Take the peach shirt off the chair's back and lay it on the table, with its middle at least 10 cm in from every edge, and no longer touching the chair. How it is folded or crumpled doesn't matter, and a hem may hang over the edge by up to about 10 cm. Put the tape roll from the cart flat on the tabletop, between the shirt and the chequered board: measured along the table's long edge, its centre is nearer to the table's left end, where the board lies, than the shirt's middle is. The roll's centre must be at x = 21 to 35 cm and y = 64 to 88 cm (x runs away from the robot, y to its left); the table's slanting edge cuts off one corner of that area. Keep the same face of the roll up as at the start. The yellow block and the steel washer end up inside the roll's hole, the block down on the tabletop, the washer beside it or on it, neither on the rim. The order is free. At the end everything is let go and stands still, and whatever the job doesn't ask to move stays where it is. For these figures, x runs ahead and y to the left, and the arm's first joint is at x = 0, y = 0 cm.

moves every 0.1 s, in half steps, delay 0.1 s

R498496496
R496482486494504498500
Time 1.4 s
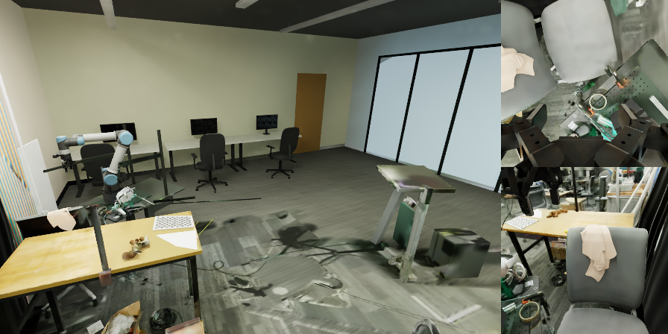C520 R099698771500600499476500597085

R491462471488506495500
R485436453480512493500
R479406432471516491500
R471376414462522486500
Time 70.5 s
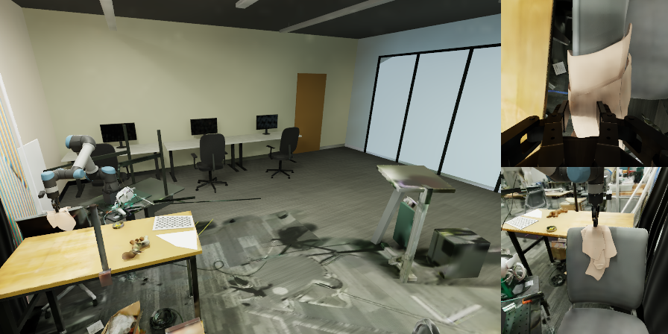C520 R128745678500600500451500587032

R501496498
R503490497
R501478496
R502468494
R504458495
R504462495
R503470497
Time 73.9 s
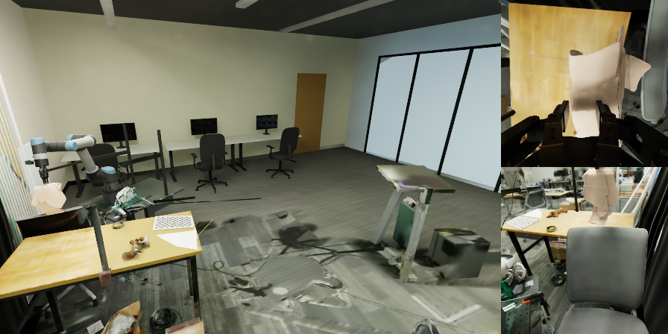C520 R141677655515595473454531583032

hold
hold
hold
hold
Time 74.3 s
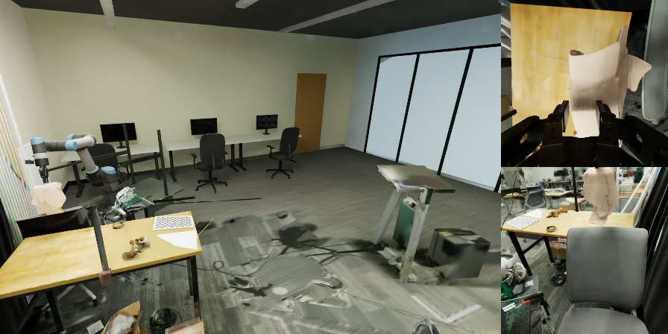C520 R142676655515595472454532583032

hold
R500504500
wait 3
R503512487
R515540455498500499490
R533586409494500498490
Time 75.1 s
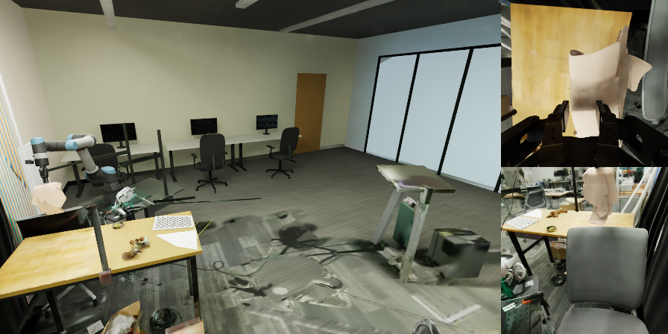C520 R142676655515595472454531583032

R554638357490500494490
R575694314485500493490
R566666343487500494490
R577706329485500493490
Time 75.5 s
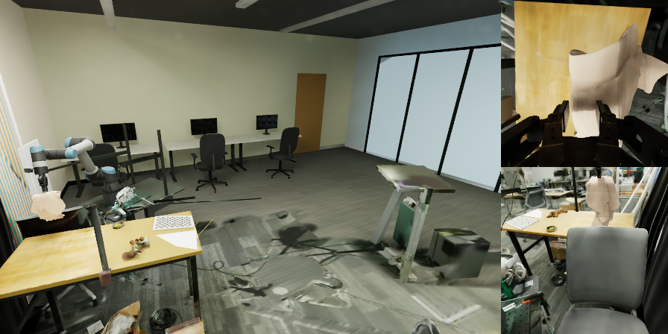C520 R147690641517594469455535582032

R558658376488500495490
R573702360485500493490
R585744354484500491490
R572704382487500491490
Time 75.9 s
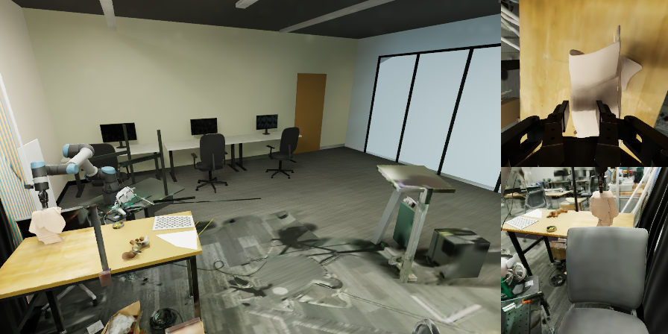C520 R155712623519591464456540580032

R579736383485500490490
R559676419488500492490
R563700423488500492490
R564710431488500492490
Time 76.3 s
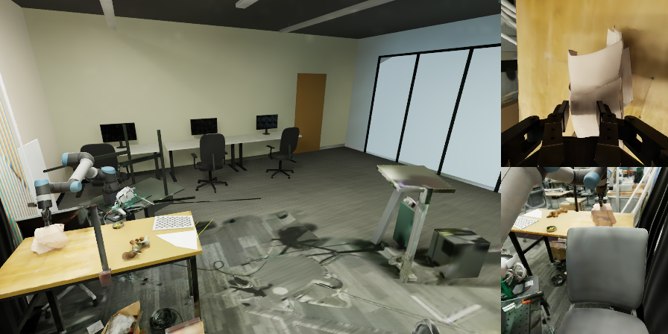C520 R164738609522588459457547577032

R562708443488500492490
R552674455490498494490
R536622470493498496490
R521576484
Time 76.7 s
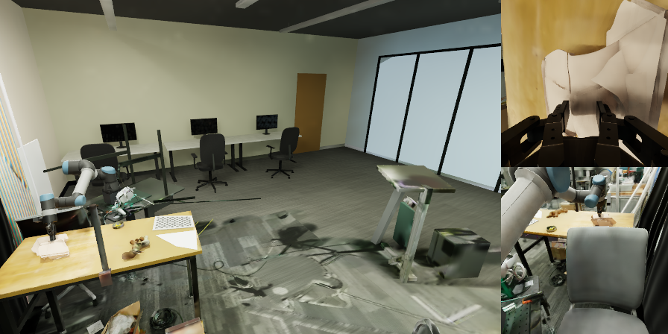C520 R171761602525586455458551575032

R512544492
R508526497
R504526501
R503526503
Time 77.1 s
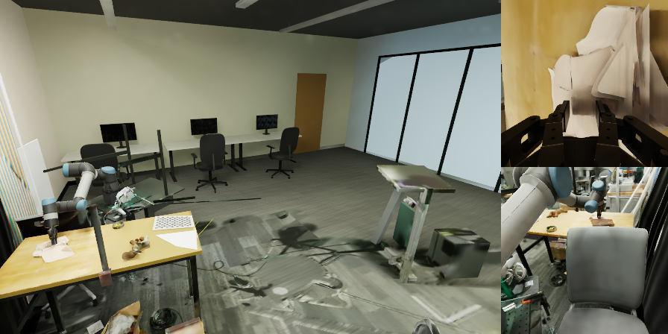C520 R173765600526584453459554573031

R502524504
R502524504
R502524504
R502524504
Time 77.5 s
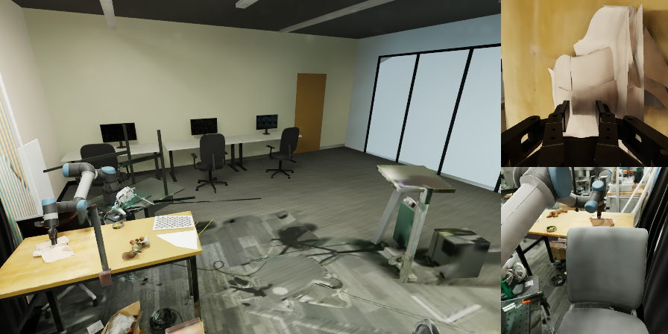C520 R173765600526584453459554573031

R502524504
R502524504
R502524504
R502524504
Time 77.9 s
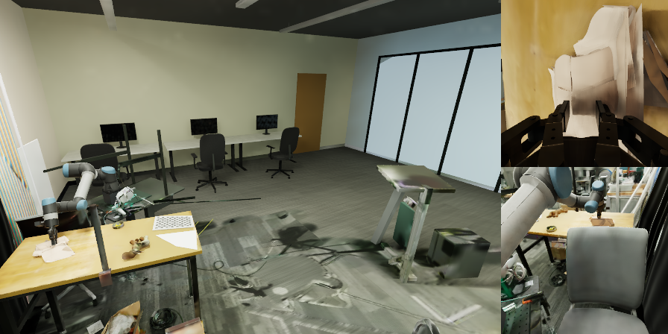C520 R173765600526584453459554573031

R502524504
R502524504
R502524504503500500524
R502524504503500500524
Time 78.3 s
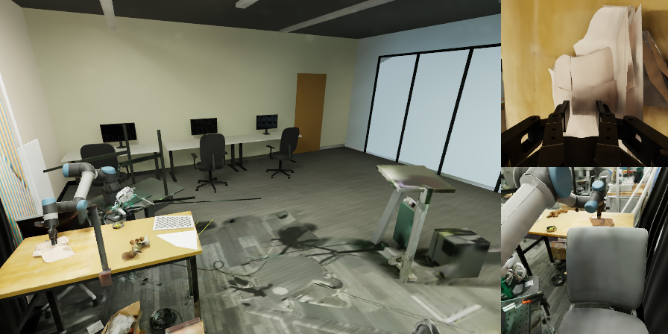C520 R173765600526584453459554573031

R502524504503500500524
R500524506504500501524
R500522506504500501517
R500516503
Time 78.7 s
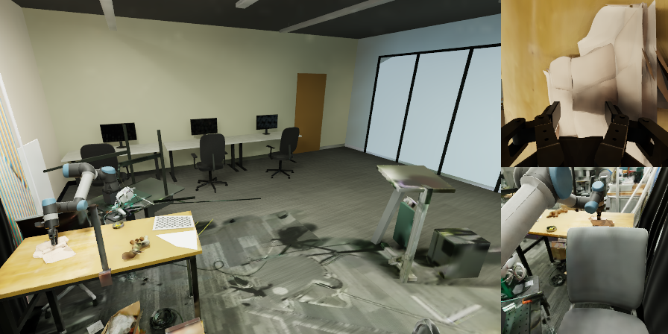C520 R173767600526584453459554573054

R499510502
R500504500
hold
R500494497
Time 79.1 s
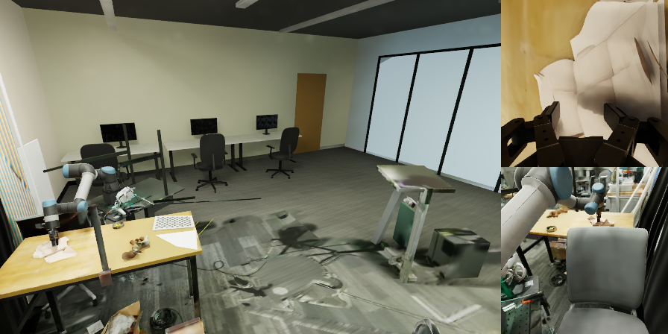C520 R173769601526585455458552574055

R500490497
R500492497
R500492497
R497480500
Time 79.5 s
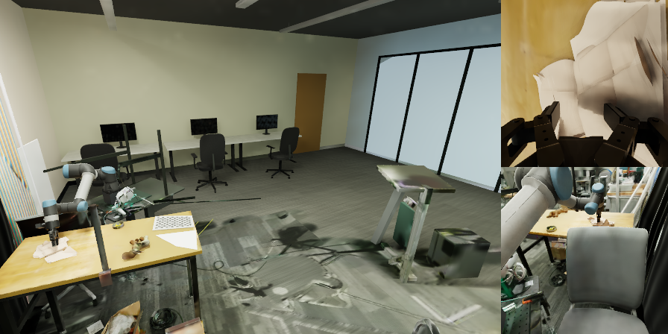C520 R173769601526585455458552574055

R497470503
R495460506
R494452510
R492450512
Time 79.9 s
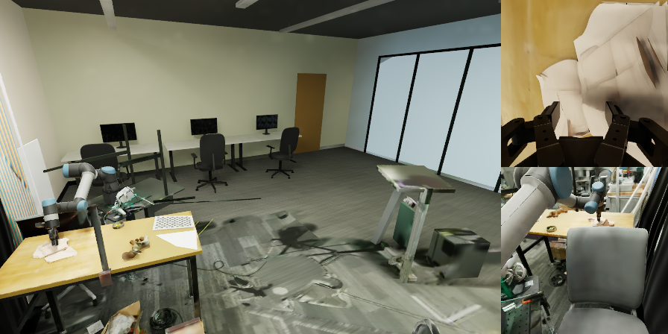C520 R173767601526585454458553574055

R492456509
R491456511
R491454511
R490452512
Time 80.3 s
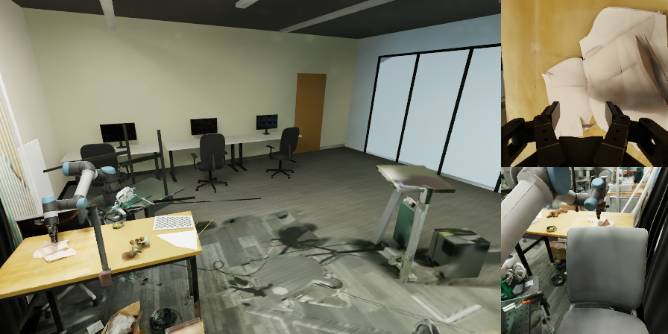C520 R173762602526585454458553574055

R490448512
R488448511
R489456509
R489468507
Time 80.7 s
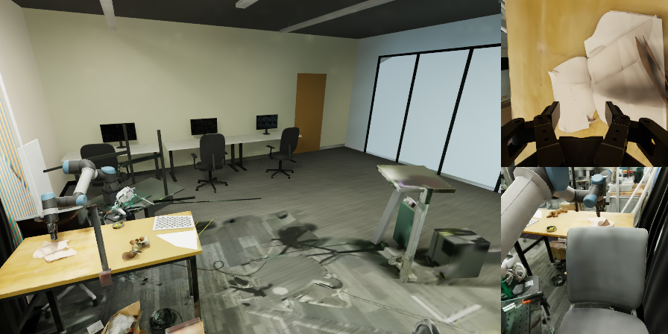C520 R173757603526585454458553574055

R490478505
R490486505
R492490503
R492494503
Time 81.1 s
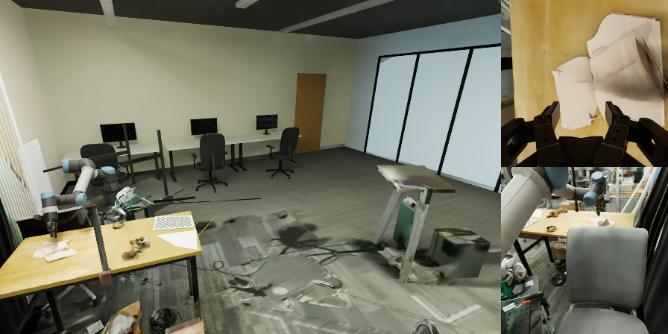C520 R172754604526585454458553574055

R492494503
R493496502
R496498502
hold
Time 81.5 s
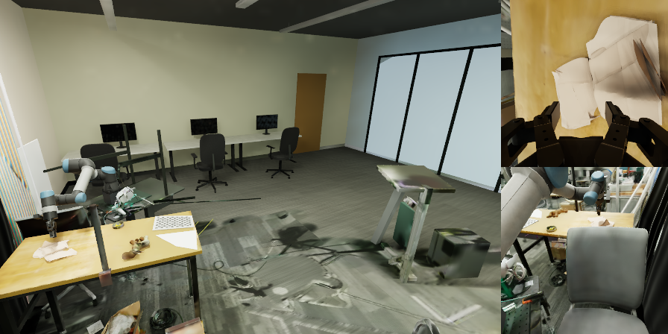C520 R171753604526585454458553574055

hold
hold
hold
hold
